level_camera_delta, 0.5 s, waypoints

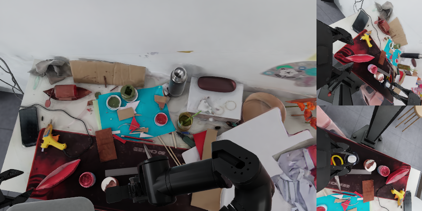R -100 1120 -34, -30 95 -6, -19 0 98, 32. L -496 1089 -2, 49 79 36, 59 0 -80, 71. Camera 1207, 0 96 26, 100 0 0

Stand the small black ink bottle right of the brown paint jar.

R500500499499499501513 L500500500500500500501
